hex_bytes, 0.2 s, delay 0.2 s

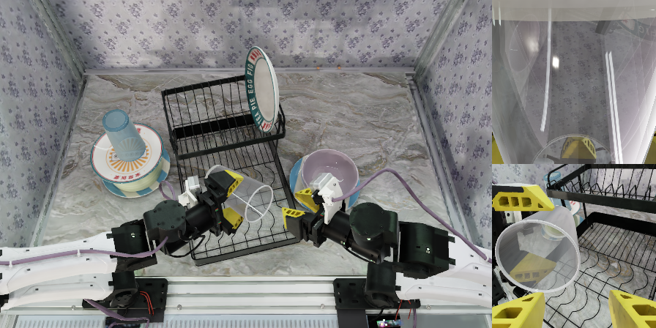R 90 679 308, -75 30 59, 65 16 74, 43. L -19 706 344, 78 14 61, -9 -94 33, 77. Camera 947, -1 86 51, 100 1 0

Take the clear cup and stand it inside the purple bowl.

8407EB8D384885E8018B07FB80B8028008008009B1
